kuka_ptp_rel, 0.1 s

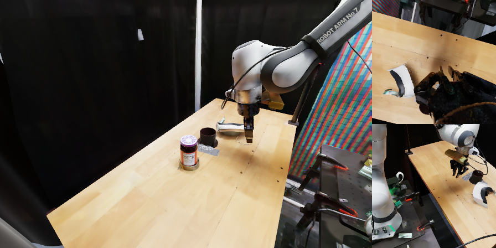R joints 1 13 14 -127 -8 128 0, 474 114 118, -21 -10 -97, -34 94 -3, 26. Camera 351 655 486, 56 -65 -52, -77 -64 -1

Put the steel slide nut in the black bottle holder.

PTP_REL {A1 0.06, A2 -1.20, A3 0.34, A4 -1.69, A5 0.41, A6 -0.34, A7 -0.40}
